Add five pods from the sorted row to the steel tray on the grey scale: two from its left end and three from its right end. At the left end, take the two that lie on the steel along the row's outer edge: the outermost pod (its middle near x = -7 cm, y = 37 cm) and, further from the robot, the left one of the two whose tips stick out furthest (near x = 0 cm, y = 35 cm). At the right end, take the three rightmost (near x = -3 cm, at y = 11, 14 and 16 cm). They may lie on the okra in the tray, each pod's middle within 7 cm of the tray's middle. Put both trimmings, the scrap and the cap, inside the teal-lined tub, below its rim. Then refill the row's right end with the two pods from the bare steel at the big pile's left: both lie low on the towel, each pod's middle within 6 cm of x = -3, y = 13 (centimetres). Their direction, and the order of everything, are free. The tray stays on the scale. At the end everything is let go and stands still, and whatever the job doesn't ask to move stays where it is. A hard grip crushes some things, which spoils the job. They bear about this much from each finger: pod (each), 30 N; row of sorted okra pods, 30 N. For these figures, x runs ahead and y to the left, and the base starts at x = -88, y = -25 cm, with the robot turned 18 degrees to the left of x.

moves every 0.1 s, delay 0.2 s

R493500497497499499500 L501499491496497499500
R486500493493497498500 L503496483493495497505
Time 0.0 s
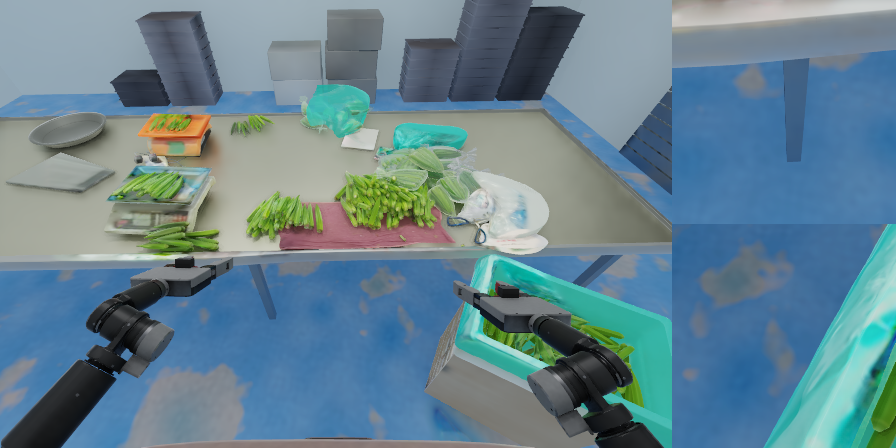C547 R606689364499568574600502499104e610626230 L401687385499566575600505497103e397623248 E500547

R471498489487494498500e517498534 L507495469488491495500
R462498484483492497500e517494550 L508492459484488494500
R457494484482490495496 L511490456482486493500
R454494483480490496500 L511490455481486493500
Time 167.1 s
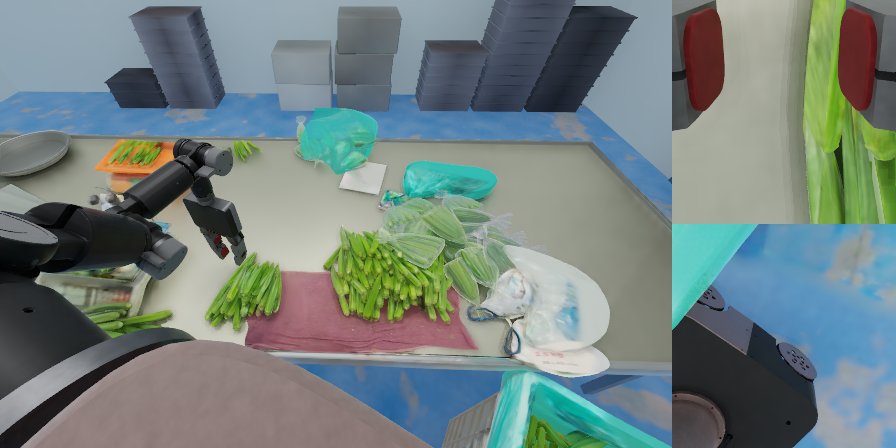C548 R643703193500600500512501401106e595626169 L415705396499600499591501459056e408601338 E530548

hold
hold
L500500500500500500509
hold
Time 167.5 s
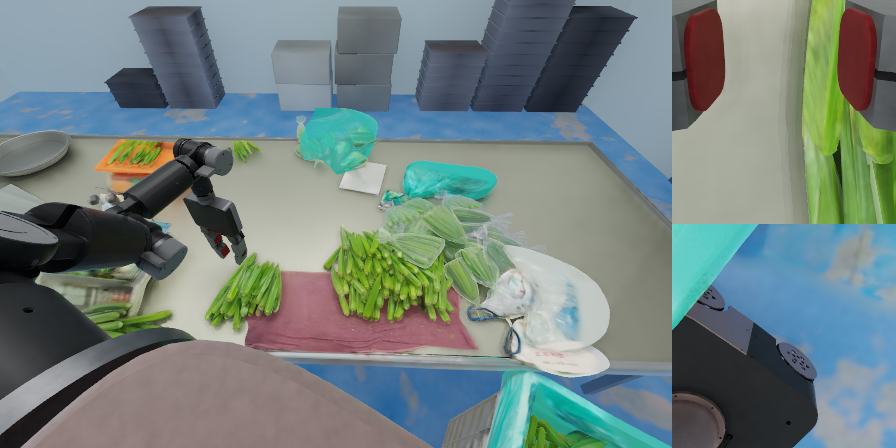C548 R643703193500600500512501401106e595626169 L415705397499600499591501459059e408601338 E530548

hold
L500500500500500500506
L500500500500500500506
hold
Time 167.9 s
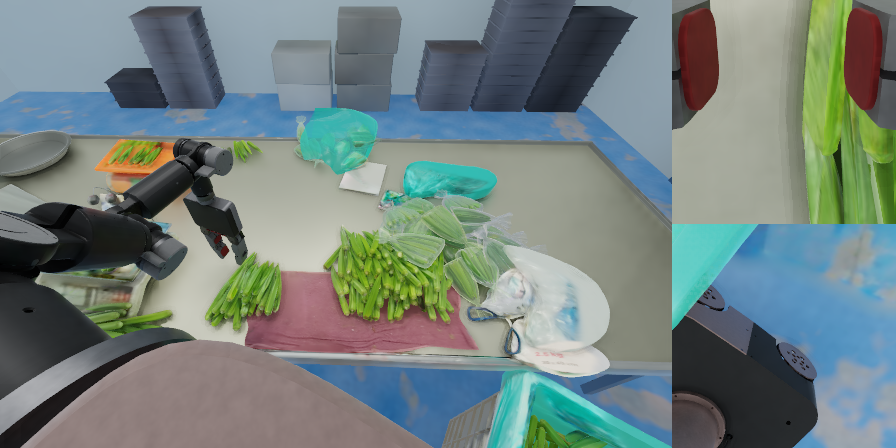C548 R643703193500600500512501401106e595626169 L415705397499600499591501459060e408601338 E530548

hold
L500500500500500500509
hold
hold
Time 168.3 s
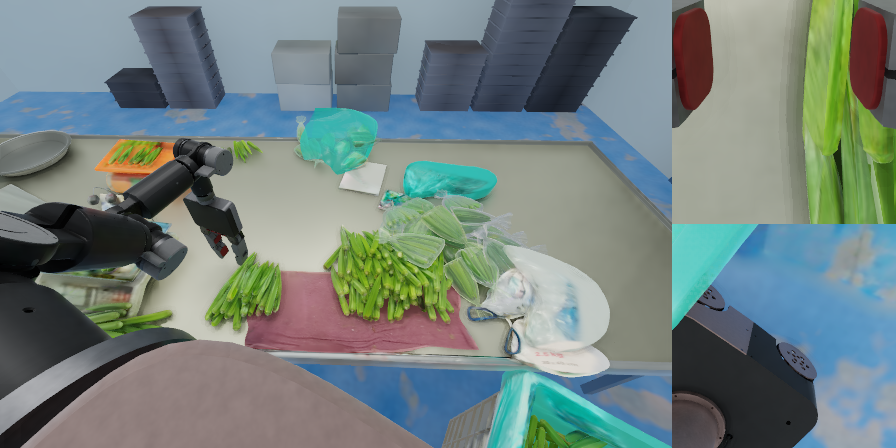C548 R643703193500600500512501401106e595626169 L415705397499600499591501459059e408601338 E530548

L500500500500500500506
L500500500500500500505
hold
hold
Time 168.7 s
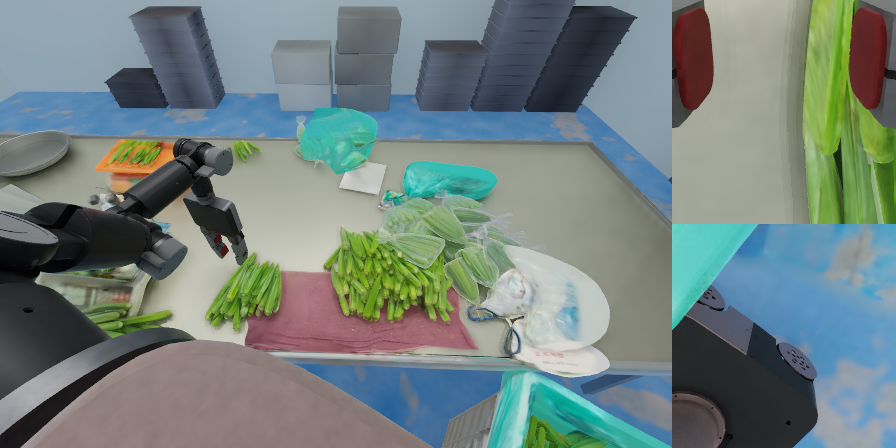C548 R643703193500600500512501401106e595626169 L415705397499600499591501459052e408601338 E530548

L500500500500500500508
hold
hold
L500500500500500500505
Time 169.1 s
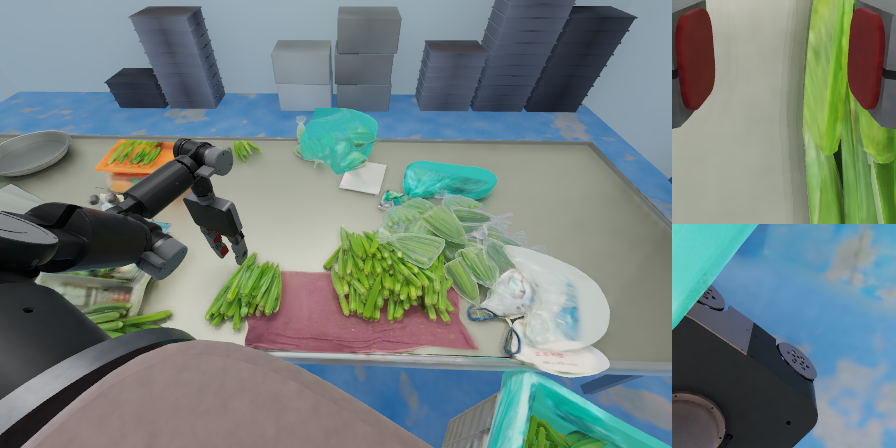C548 R643703193500600500512501401106e595626169 L415705397499600499591501459051e408601338 E530548

L500500500500500500505
hold
hold
L500500500500500500509
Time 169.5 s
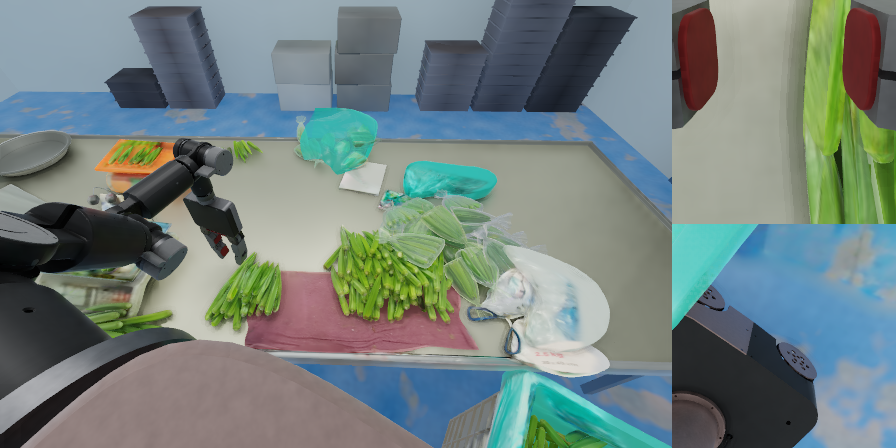C548 R643703193500600500512501401106e595626169 L415705397499600499591501459050e408601338 E530548

hold
hold
L500500500500500500506
hold
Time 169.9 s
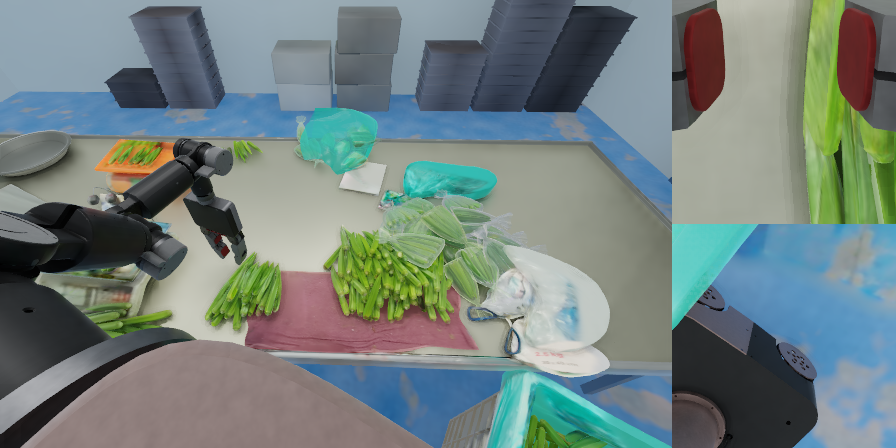C548 R643703193500600500512501401106e595626169 L415705397499600499591501459057e408601338 E530548

hold
hold
L500500500500500500508
hold
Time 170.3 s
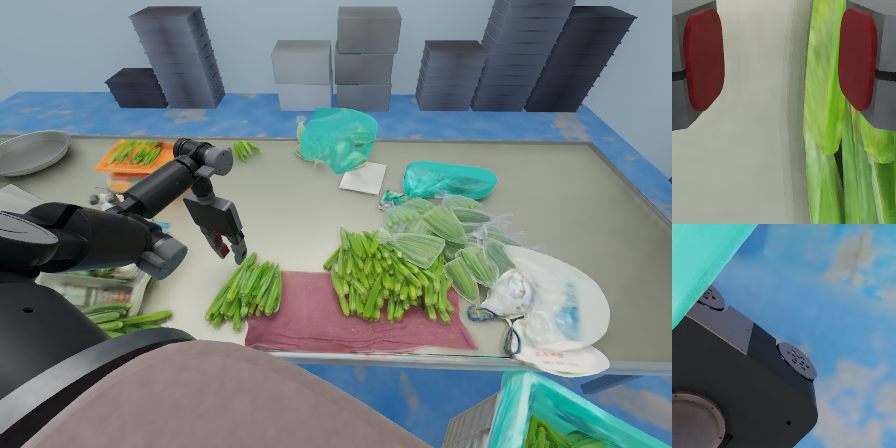C548 R643703193500600500512501401106e595626169 L415705397499600499591501459060e408601338 E530548

hold
L500500500500500500506
hold
hold
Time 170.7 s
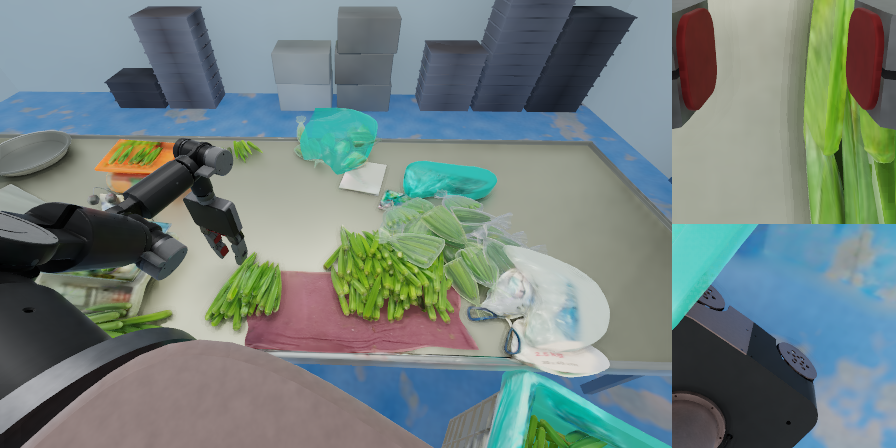C548 R643703193500600500512501401106e595626169 L415705397499600499591501459060e408601338 E530548

hold
L500500500500500500507
hold
hold
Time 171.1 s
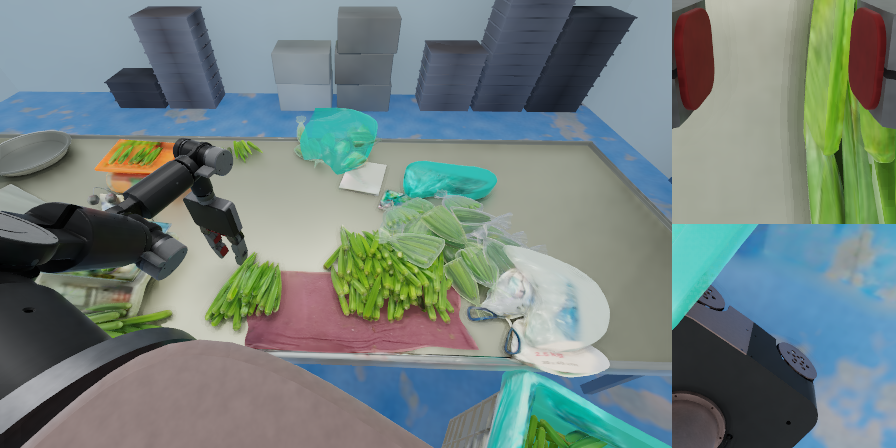C548 R643703193500600500512501401106e595626169 L415705397499600499591501459059e408601338 E530548

L500500500500500500505
L500500500500500500507
hold
hold
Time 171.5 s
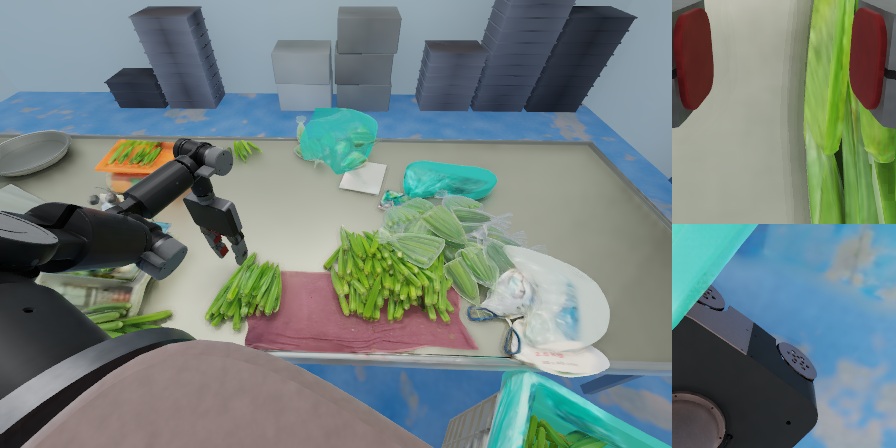C548 R643703193500600500512501401106e595626169 L415705397499600499591501459056e408601338 E530548

L500500500500500500507
hold
hold
hold
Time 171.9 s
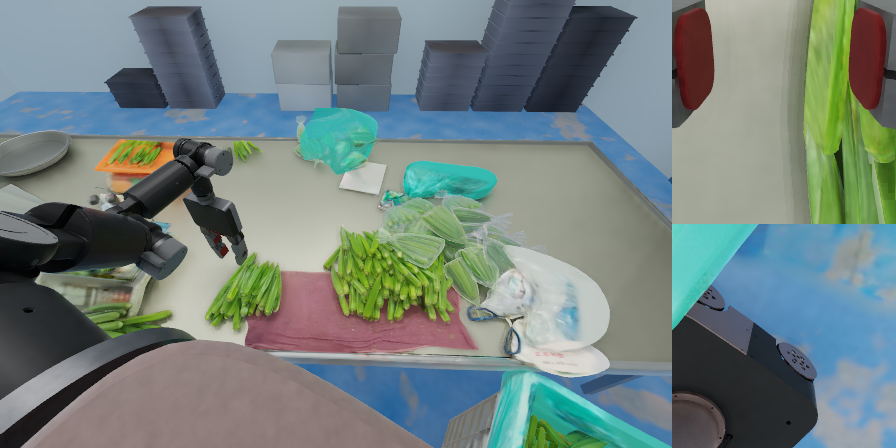C548 R643703193500600500512501401106e595626169 L415705397499600499591501459052e408601338 E530548

L500500500500500500507
hold
hold
L500500500500500500507
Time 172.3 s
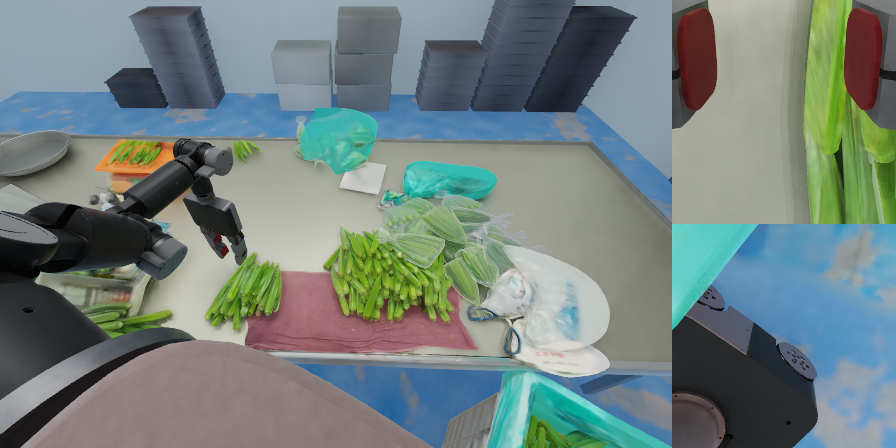C548 R643703193500600500512501401106e595626169 L415705397499600499591501459050e408601338 E530548

hold
L501507499500500500493
L501514499
L501515499500500500515
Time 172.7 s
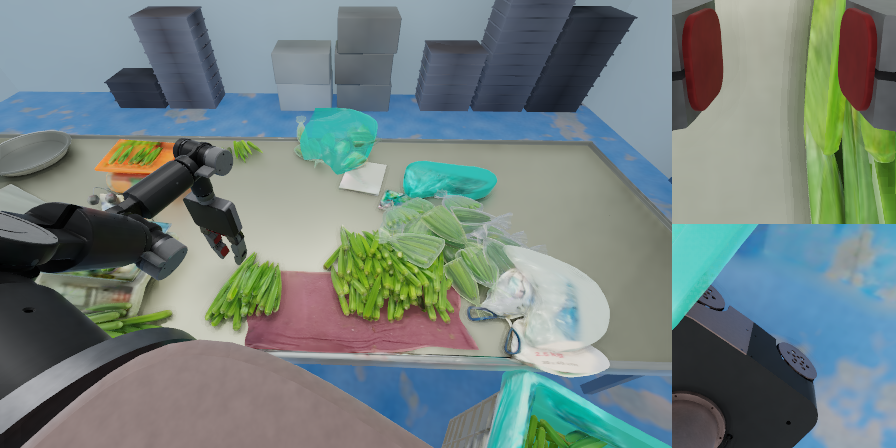C548 R643703193500600501512501401106e595626169 L416705397499600500591501459032e408601338 E530548

L500513499
L500511499
L500510499500500500509
L496506501
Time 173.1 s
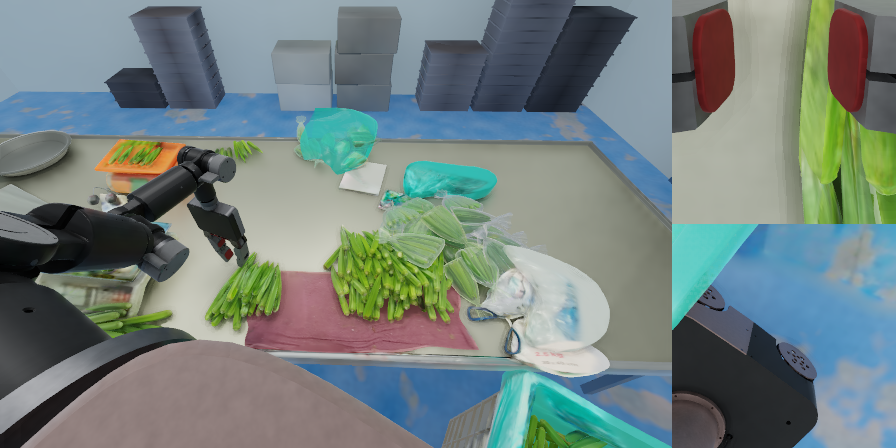C548 R643703193500600501512501401106e595626169 L416711397499600500591501459051e409602338 E530548

L492501504
L489500504500500500505
L488500505
L488501505
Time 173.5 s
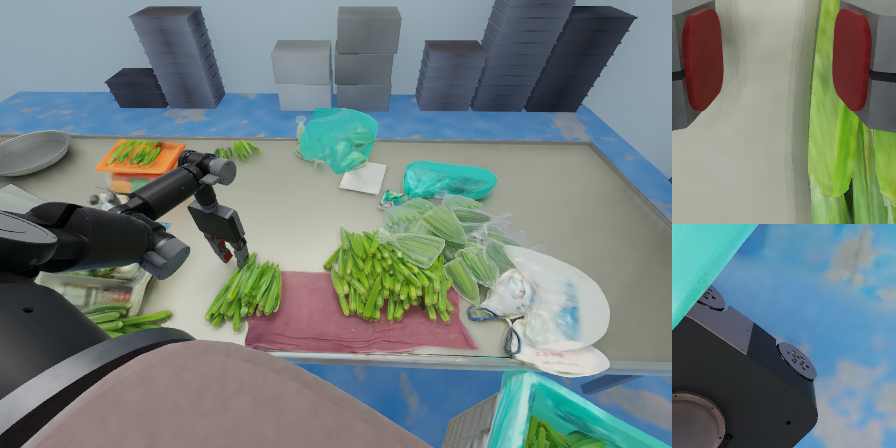C548 R643703193500600501512501401106e595626169 L415713398500600500591500458046e409600339 E530548

L489501505500500500509
L490500504
L491500503
L496498502500500500508
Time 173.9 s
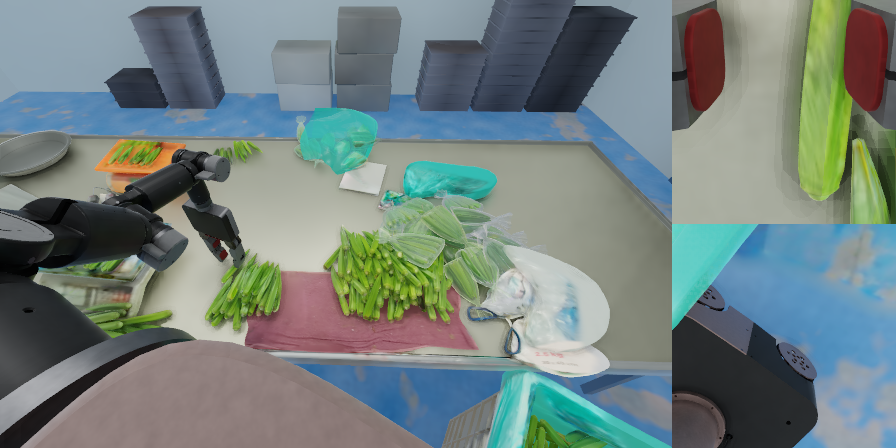C548 R643703193500600501512501401106e595626169 L409714399500600499591500459041e408597341 E530548

L500496500
L507497495
L510499491
L509501491500500500509
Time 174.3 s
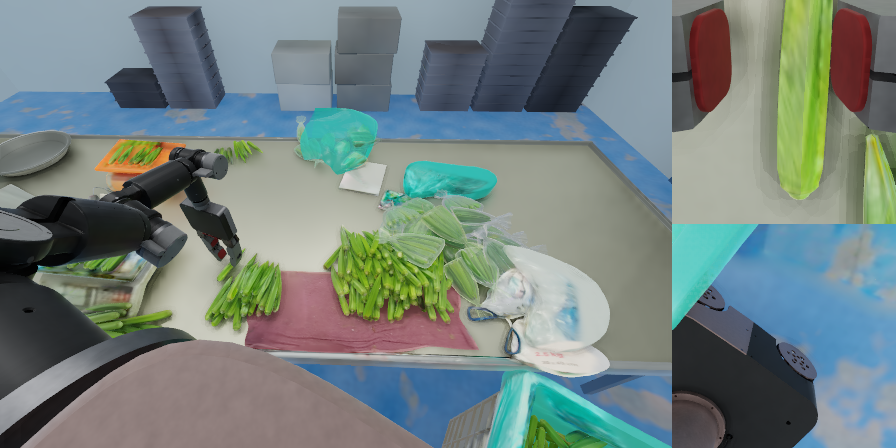C548 R643703193500600500512501401106e595626169 L410712400500600500591500458047e408598340 E530548

L508501493
L503501496
L501501499500500500506
hold
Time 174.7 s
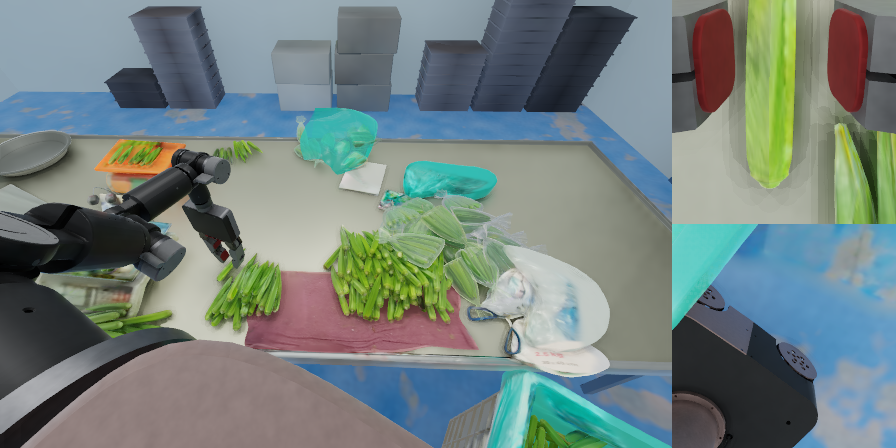C548 R643703193500600500512501401106e595626169 L412712397500600500591500458049e407601338 E530548

hold
hold
L500500500500500500510
hold
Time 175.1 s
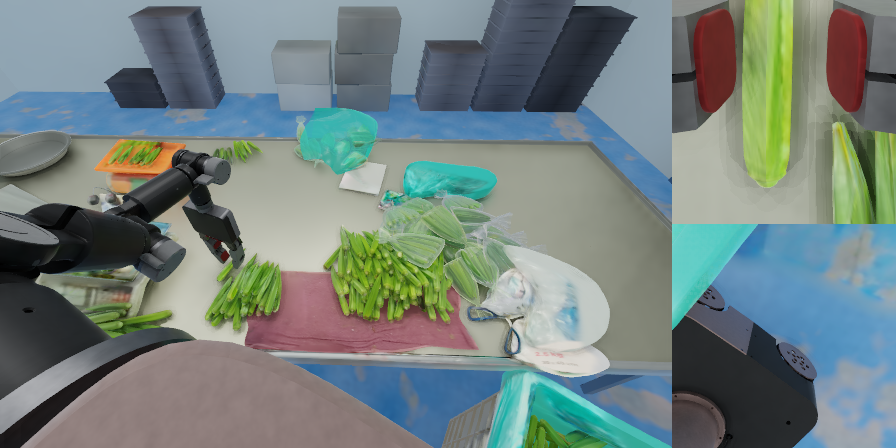C548 R643703193500600500512501401106e595626169 L412712397500600500591500458052e407602337 E530548

hold
L500500500500500500506
L500500500500500500505
hold
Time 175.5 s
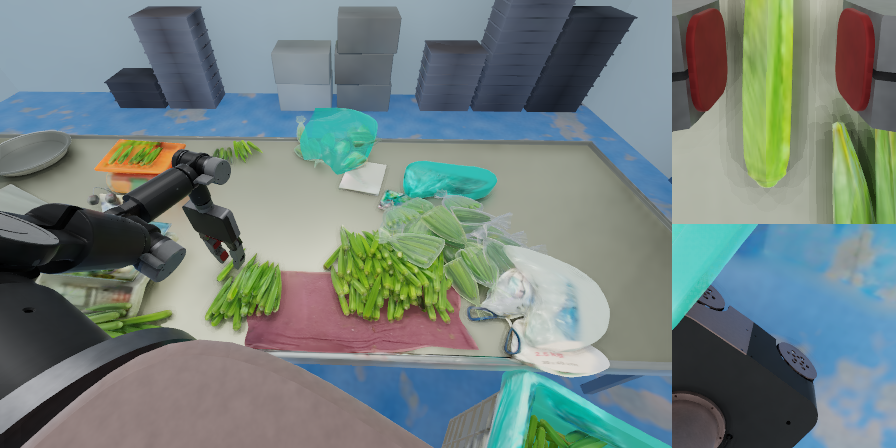C548 R643703193500600500512501401106e595626169 L412712397500600500591500458052e407602337 E530548

hold
L500500500500500500509
hold
hold
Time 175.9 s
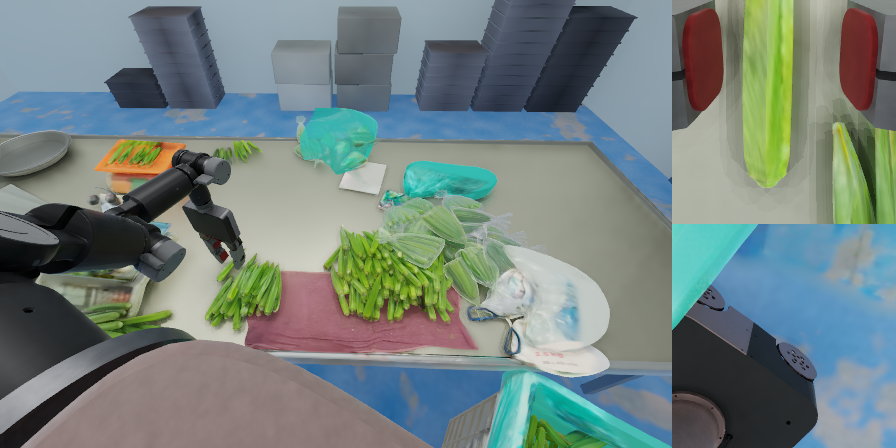C548 R643703193500600500512501401106e595626169 L412712397500600500591500458050e407602337 E530548

L500500500500500500506
L499500500500500500505
hold
hold
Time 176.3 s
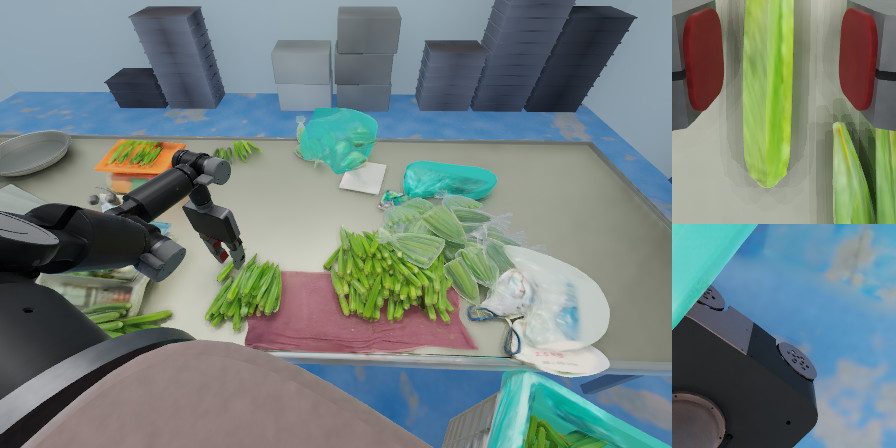C548 R643703193500600500512501401106e595626169 L412712397500600500591500458046e407602337 E530548

L500500500500500500509
hold
hold
L500500500500500500505
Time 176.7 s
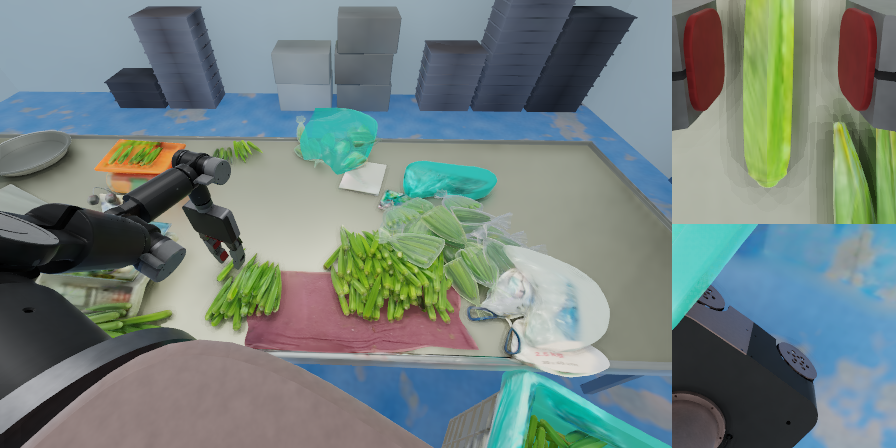C548 R643703193500600500512501401106e595626169 L412712397500600500591500458043e407602337 E530548

hold
hold
hold
L500500500500500500509
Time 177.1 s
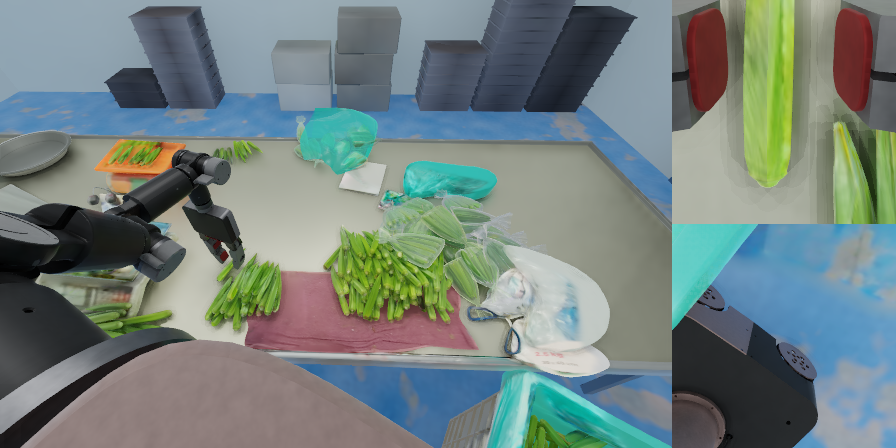C548 R643703193500600500512501401106e595626169 L412712397500600500591501458041e407602337 E530548

hold
hold
hold
L500500500500500500507
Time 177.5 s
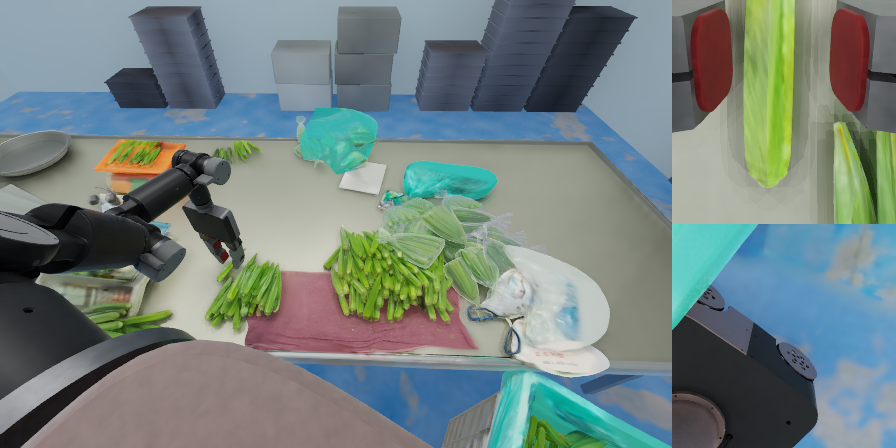C548 R643703193500600500512501401106e595626169 L412712397500600500591501458044e407602337 E530548

hold
hold
L500500500500500500508
hold
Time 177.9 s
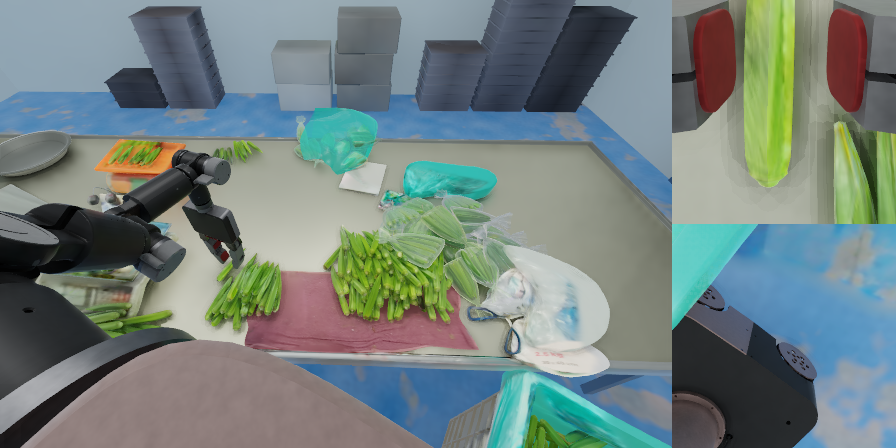C548 R643703193500600500512501401106e595626169 L412712397499600500591501458051e407602337 E530548

hold
L500500500500500500505
L500500500500500500507
L496502501
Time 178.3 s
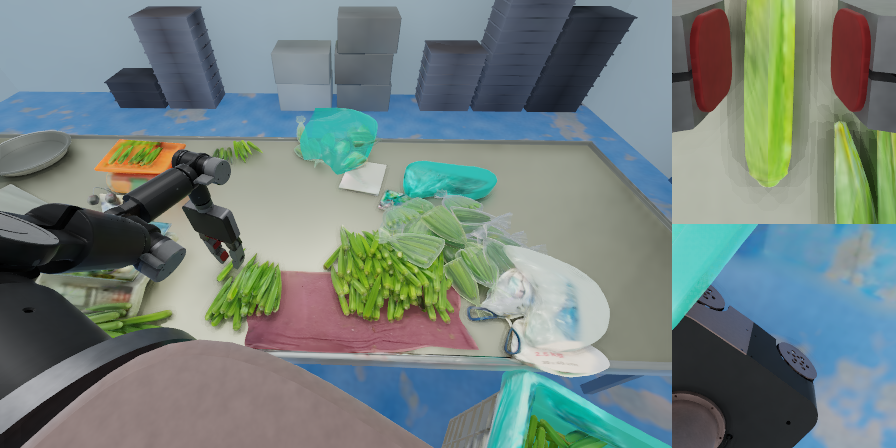C548 R643703193500600500512501401106e595626169 L412712397499600500591501458052e407601338 E530548

L492505503
L494508502500500500509
L498511501
L500509500499500500480
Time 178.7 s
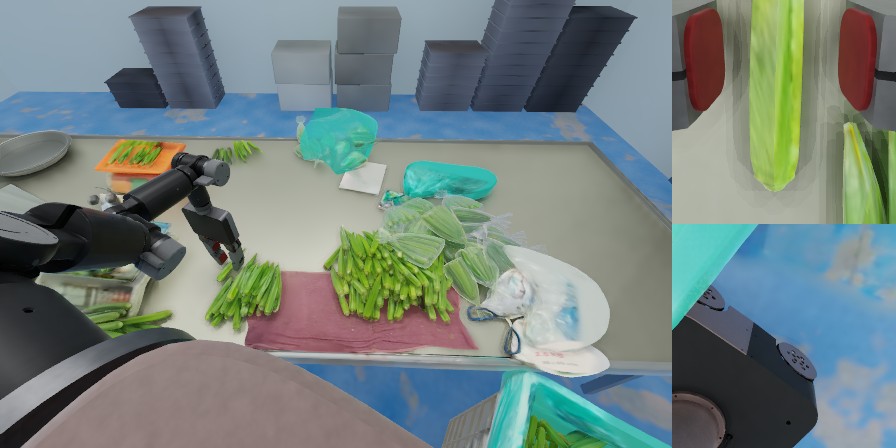C548 R643703193500600500512501401106e595626169 L410715397500600500591500459052e407600338 E530548

L500504500499500500484
L501502501500500500505
L500503500500500500510
L500503500500500500495
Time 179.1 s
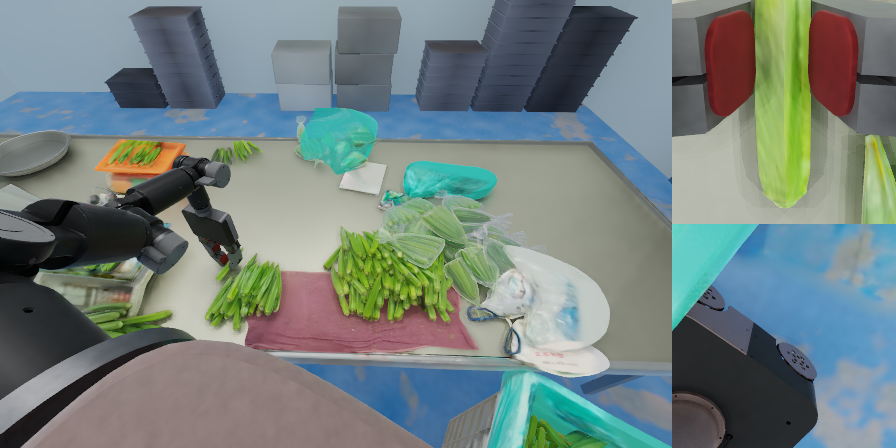C548 R643703193500600501512501401106e595626169 L409717398499600499591500459027e409599340 E530548

L500503500500500500490
L500503500
L500502500
hold
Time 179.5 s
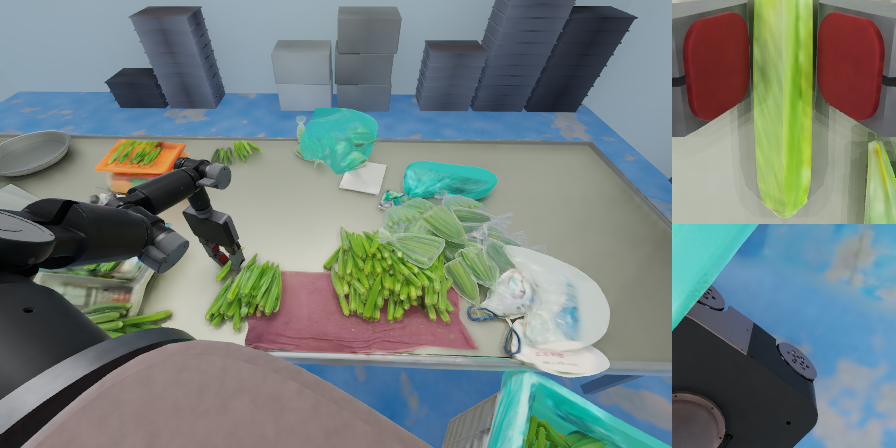C548 R643703193500600501512501401106e595626169 L409718398499600499591501459017e409598340 E530548

hold
hold
hold
L501494500
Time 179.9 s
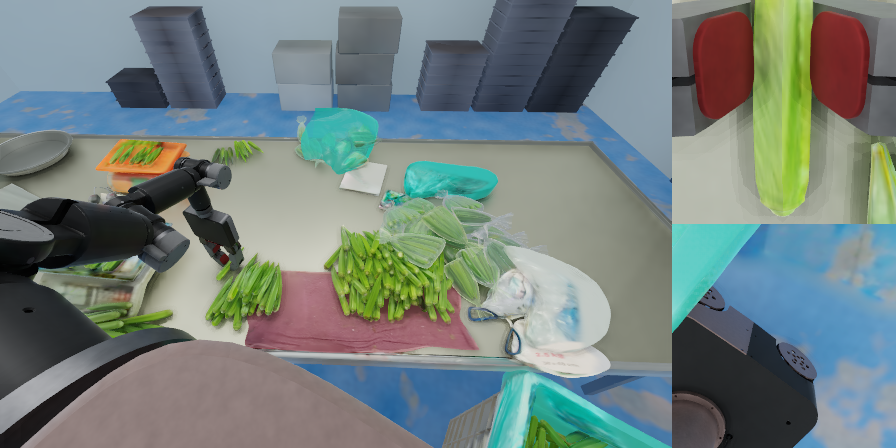C548 R643703193500600501512501401106e595626169 L409718398499600499591501459019e409598340 E530548

L500487500
L500479501
L499475500
L497471501
L495469501501498500500
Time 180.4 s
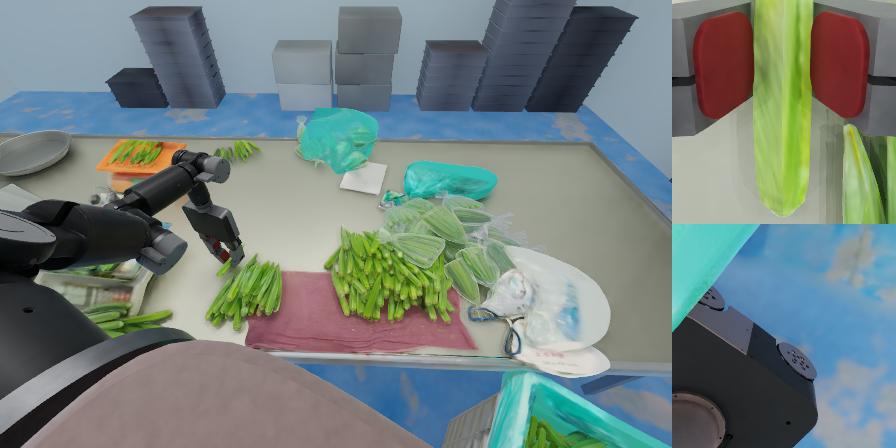C548 R643703193500600500512501401106e595626169 L411710398500600499591499458019e407599339 E530548

L493471501
L492473501500498500500
L494482501
L496489501
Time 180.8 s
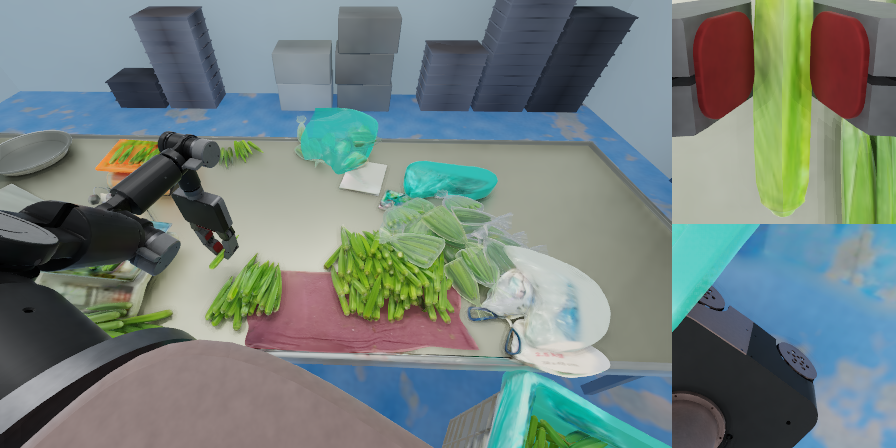C548 R643703193500600500512501401106e595626169 L408699396499600499592500460019e404599338 E530548

L498494501
L500498501
hold
hold
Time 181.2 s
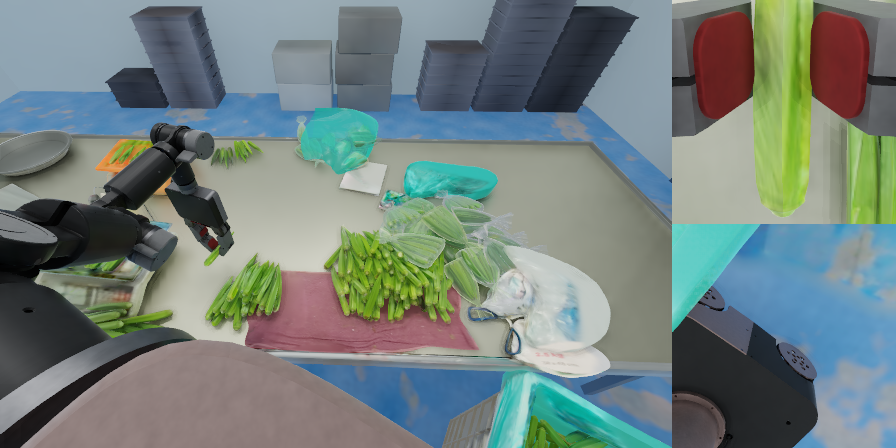C548 R643703193500600500512501401106e595626169 L407696397499600499592500461019e402598339 E530548

L492495500501499501500
L485490500501499502500
L471481501502500504500
L460474500502500506500
L451469500503500507500
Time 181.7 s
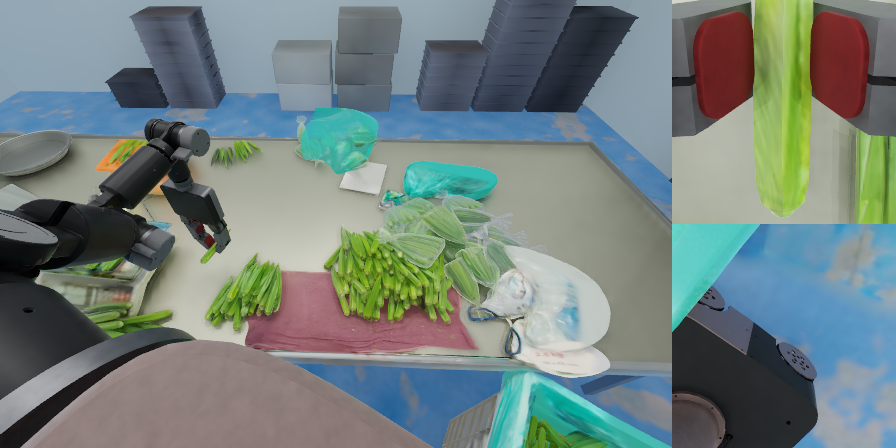C548 R643703193500600500512501401106e595626169 L401690398497600501592503461019e400597338 E530548

L446467501503500508500
L443471501503500508500
L442476500503500507500
L439483499503499506500
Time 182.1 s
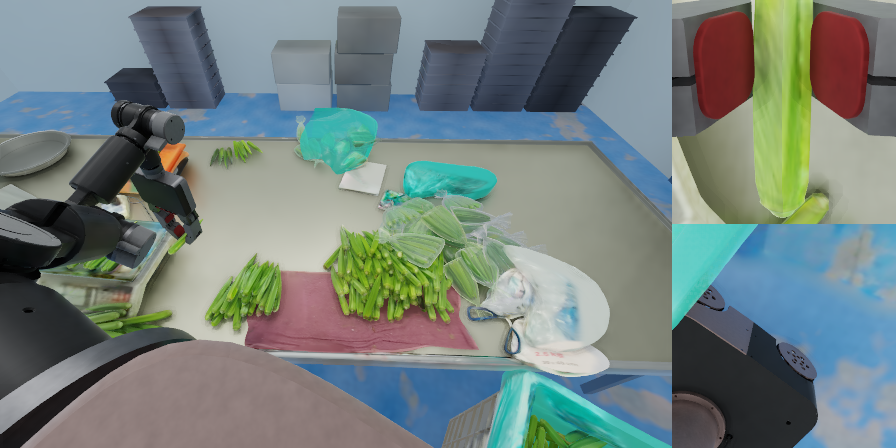C548 R643703193500600501512501401106e595626169 L379677398486599505591515461019e391594336 E530548

L439487500502499506500
L438492499502500506500
L435495499502500505500
L437497498502499505500
